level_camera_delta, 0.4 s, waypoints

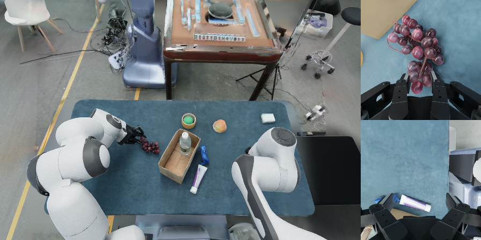R 299 833 236, -1 100 -2, -8 -2 -100, 85. L -200 1099 495, 63 78 -4, -67 52 -53, 30. Camera 1136, 2 87 50, 100 -3 0

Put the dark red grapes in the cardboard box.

L500488500500500500470
